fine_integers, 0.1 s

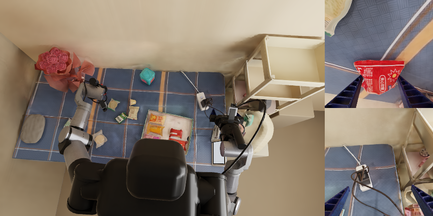R 392 -352 231, 83 0 -55, 1 -100 0, 103. L 519 406 30, 30 17 -94, -49 87 0, 60. Camera 73 -32 1234, 29 1 -96, 7 -100 1
39233,-35200,23091,-27655,-82,-14883,10340,51949,40581,3044,-7142,27095,1263,5965

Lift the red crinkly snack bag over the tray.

39230,-35210,23078,-27649,-86,-14882,10340,52033,40492,2838,-7123,27118,1266,5304
